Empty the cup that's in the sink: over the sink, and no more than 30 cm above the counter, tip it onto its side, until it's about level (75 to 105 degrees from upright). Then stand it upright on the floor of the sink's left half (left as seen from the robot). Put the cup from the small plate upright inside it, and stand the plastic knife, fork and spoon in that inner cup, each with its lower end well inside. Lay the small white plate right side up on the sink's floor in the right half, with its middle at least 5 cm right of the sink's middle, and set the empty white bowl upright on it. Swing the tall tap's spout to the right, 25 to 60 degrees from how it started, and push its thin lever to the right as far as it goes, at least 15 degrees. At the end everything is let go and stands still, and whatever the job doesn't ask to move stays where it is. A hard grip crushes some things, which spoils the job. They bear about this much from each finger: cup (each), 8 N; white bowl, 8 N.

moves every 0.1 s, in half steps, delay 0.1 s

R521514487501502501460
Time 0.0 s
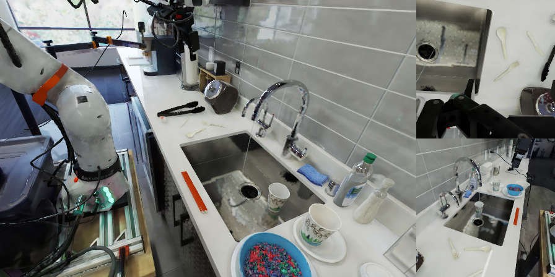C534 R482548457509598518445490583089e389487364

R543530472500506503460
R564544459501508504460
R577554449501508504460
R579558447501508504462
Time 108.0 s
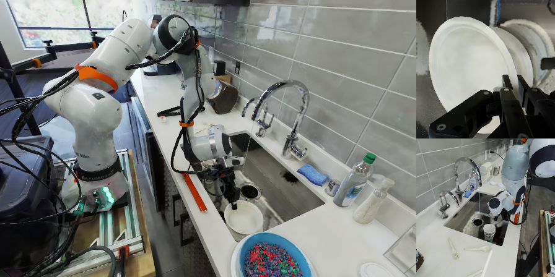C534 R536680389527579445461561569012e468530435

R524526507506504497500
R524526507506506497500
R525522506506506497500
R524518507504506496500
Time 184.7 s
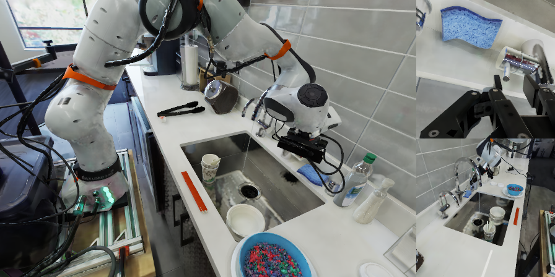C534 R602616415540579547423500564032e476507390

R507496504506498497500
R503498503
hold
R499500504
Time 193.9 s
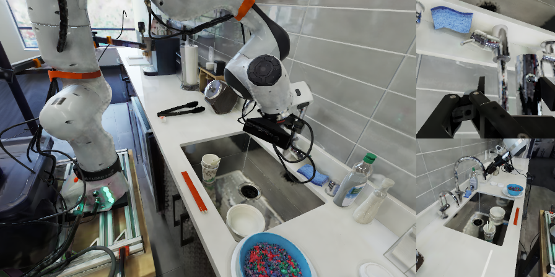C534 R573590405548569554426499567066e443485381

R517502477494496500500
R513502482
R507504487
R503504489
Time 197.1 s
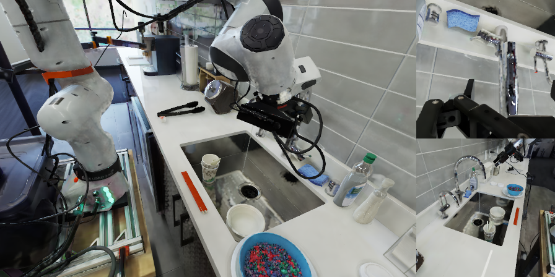C534 R563573390547571553425501566089e426481377

R487496501
R490494501
R493494499
R497496500
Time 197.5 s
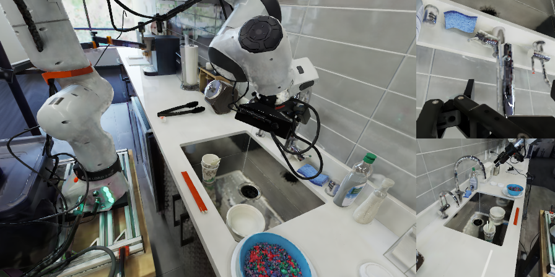C534 R562573390546571553425500566089e425481377

hold
hold
hold
hold
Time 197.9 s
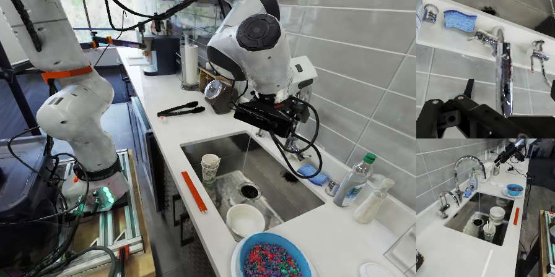C534 R561573390547571553425500566089e424481377

hold
hold
hold
hold
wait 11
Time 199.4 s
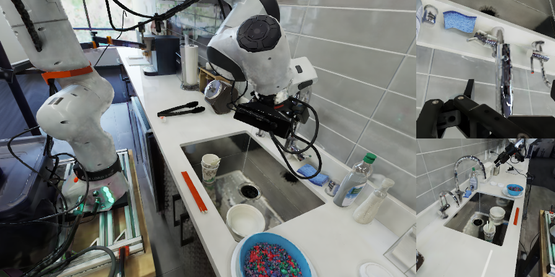C534 R561573390546571553425500566089e425481377

hold
hold
hold
hold
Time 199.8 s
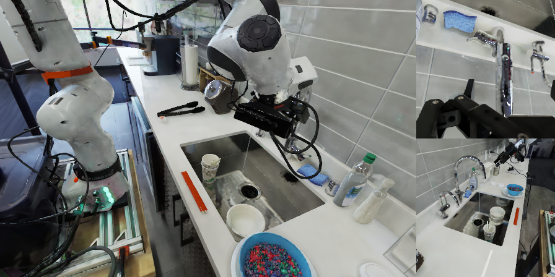C534 R561573390546571553425500566089e425481377

hold
hold
hold
hold
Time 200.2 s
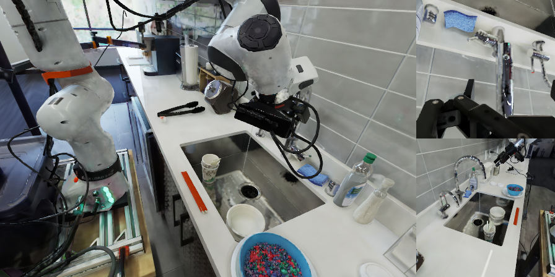C534 R562573390546571553425500566089e425481377

done
